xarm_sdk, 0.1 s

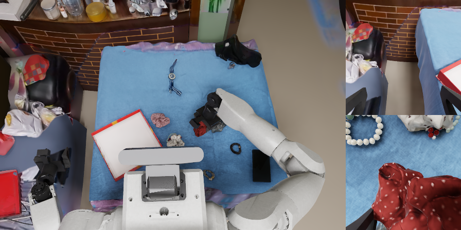R 498 -175 75, -20 24 -95, 80 59 -2, 63. L 382 482 160, 93 0 -37, 0 -100 0, 89. Camera -35 -30 1343, 43 0 -90, -5 -100 -2
right.set_servo_cartesian([497.6, -175.3, 75.2, -178.7, -18.2, 126.1])
right.set_gripper_position(599)
left.set_servo_cartesian([381.6, 481.5, 159.9, 179.7, -68.0, 0.0])
left.set_gripper_position(841)

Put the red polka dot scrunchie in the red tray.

right.set_servo_cartesian([495.6, -147.0, 99.7, -180.2, -17.9, 126.3])
right.set_gripper_position(550)
left.set_servo_cartesian([381.5, 481.4, 159.7, 179.6, -68.0, 0.2])
